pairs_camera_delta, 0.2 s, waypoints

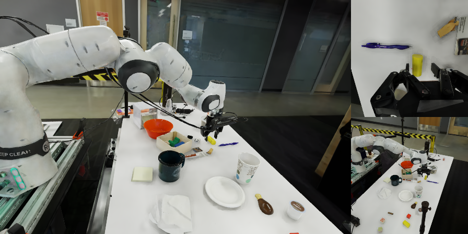R 207 125 1001, 2 85 52, -93 21 -30, 57. Camera 531, 9 -91 -40

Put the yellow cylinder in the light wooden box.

position x=+8 y=+6 z=+7 rotation rx=+0.9 ry=+0.3 rz=-0.5 grip=-40
